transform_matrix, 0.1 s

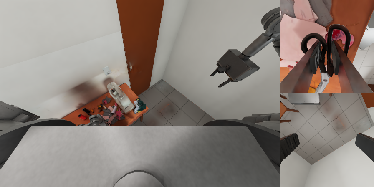R 427 -526 633, -1 -1 -100, 100 0 -1, 96. L 235 372 104, 1 0 -100, -73 -69 0, 17. Base. Camera 62 -1 1038, 53 0 -85, 0 -100 0
right matrix: -0.005 1.000 -0.013 0.427 1.000 0.005 -0.007 -0.526 -0.007 -0.013 -1.000 0.633; gripper: 0.096
left matrix: 0.688 -0.726 0.006 0.235 -0.726 -0.688 -0.001 0.372 0.004 -0.004 -1.000 0.104; gripper: 0.017
base: 0.000 0.000 0.000

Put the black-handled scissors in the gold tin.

right matrix: -0.005 1.000 -0.013 0.427 1.000 0.005 -0.008 -0.526 -0.007 -0.013 -1.000 0.633
left matrix: 0.731 -0.683 0.001 0.219 -0.683 -0.731 -0.005 0.421 0.004 0.003 -1.000 0.103; gripper: 0.002
